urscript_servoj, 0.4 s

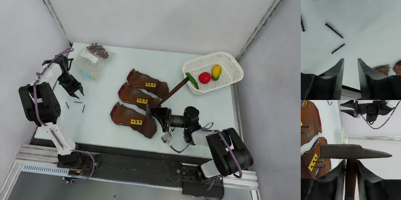R joints 25 90 21 60 -63 -97, 253 -37 164, 2 100 -8, 2 8 100, 20. L joints 17 115 89 -61 2 -33, 350 387 78, 6 -3 -100, 76 -65 6, 25. Camera -91 -43 955, 46 3 -89, 10 -99 2
servoj([0.4311, 1.5769, 0.3672, 1.0405, -1.1051, -1.6944]) # right
rq_move(196) # right
servoj([0.2890, 2.0020, 1.5458, -1.0689, 0.0369, -0.5696]) # left
rq_move(180) # left

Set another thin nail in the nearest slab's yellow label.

servoj([0.4311, 1.5788, 0.3671, 1.0405, -1.1051, -1.6944]) # right
rq_move(255) # right
servoj([0.4269, 2.1789, 1.6805, -1.1656, 0.1231, -0.6436]) # left
rq_move(179) # left
